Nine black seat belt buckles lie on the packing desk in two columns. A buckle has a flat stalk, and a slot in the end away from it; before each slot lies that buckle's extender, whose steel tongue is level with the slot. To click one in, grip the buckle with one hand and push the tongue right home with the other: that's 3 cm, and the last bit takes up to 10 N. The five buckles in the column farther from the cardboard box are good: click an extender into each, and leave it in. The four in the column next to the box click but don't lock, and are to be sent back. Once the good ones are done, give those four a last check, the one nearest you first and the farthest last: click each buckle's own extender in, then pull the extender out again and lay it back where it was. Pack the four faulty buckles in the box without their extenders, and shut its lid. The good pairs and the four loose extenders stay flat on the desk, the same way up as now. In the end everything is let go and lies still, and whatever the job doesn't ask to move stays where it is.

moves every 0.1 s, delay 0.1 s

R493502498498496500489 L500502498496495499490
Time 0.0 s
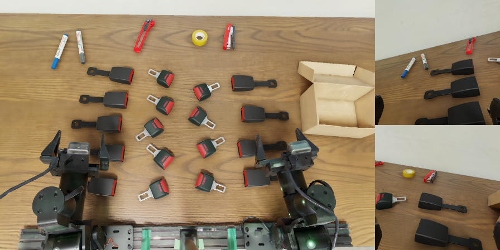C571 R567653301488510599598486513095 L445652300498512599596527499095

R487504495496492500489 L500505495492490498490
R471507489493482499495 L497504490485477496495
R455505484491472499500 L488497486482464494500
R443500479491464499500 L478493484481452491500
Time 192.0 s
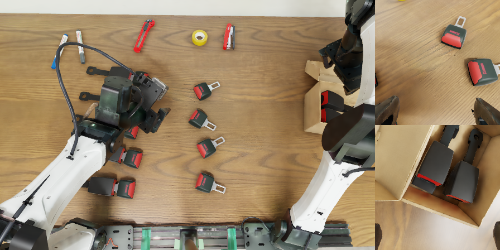C571 R613652338533594491531480407094 L492664326550565557575500434067

R501502521475463470500
R500503523474462470500
R502511524472462473500
R505517525470462475500
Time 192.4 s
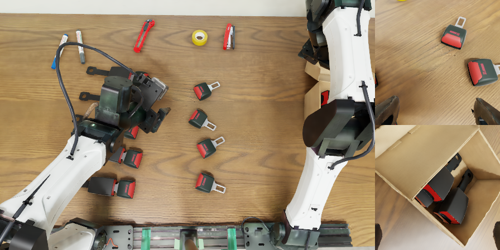C571 R609650346560580495555455430094 L492664326551565557575500434067

R512534521462465476500
R516549518455468476500
R518560513458475478500
R517563510464481479500
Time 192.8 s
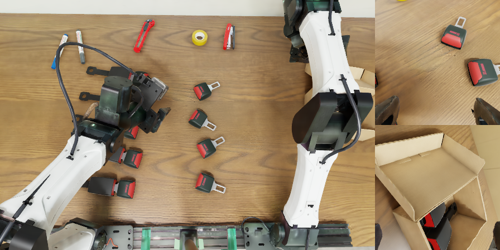C571 R610656355575566500562430465094 L492664326551565557575500434067

R516556502473488483500
R515552498480493486500
R513543495485497489500
R511537493488498491500
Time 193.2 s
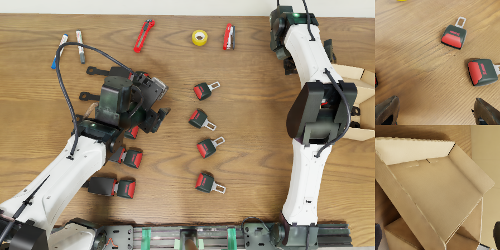C571 R613669358583556499555418486094 L492664326551565557575500434067

R509530492490499493500
R508524491490500495500
R507520492491500495500
R507520493491500496500
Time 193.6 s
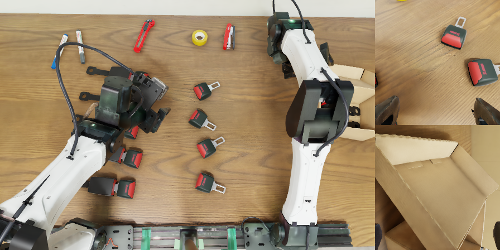C571 R614672358585553499553416488094 L492664326551565557575500434067

R507520492491500496500
R507521493491500496500
R505518493492500497500
R504512494494500498500
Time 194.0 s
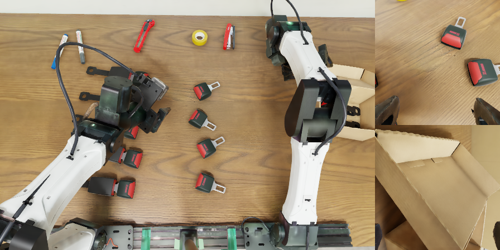C571 R614674358586552498551415490094 L492664326551565557575500434067

R502504497
hold
hold
hold
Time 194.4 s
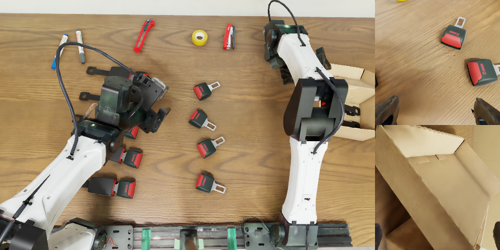C571 R615677357587550496550413495094 L492664326551565557575500434067

hold
R504501499
R508503499
R516505497500501499500
R524504496500502498500
R526499496500502497500
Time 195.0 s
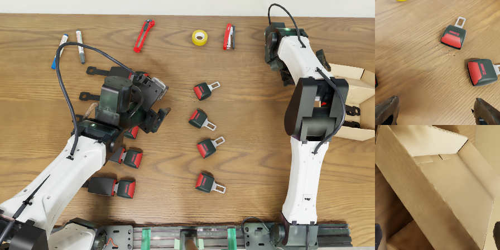C571 R617680356587549495549413496094 L492664326551565557575500434067

R525495497500502496500
R516484504500501494500
R509475510500500492500
R505467517502500490500
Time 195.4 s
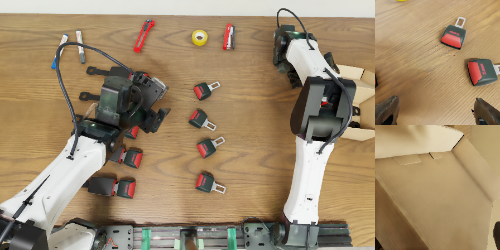C571 R624680355589546492546411497094 L492664326551565557575500434067

R504464520503500489500
R503462522505498490500
R503458523507496491500
R504458529507493493500
